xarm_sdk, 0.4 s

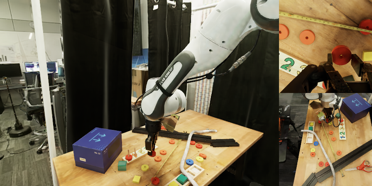R 564 2 97, 4 3 -100, -41 91 2, 35. Camera 143 480 537, 70 -67 -24, -70 -71 -2
arm.set_servo_cartesian([564.5, 2.3, 96.6, 179.1, 2.7, -155.6])
arm.set_gripper_position(358)

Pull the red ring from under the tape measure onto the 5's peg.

arm.set_servo_cartesian([675.7, 37.2, 99.8, 179.7, 0.3, -139.6])
arm.set_gripper_position(253)
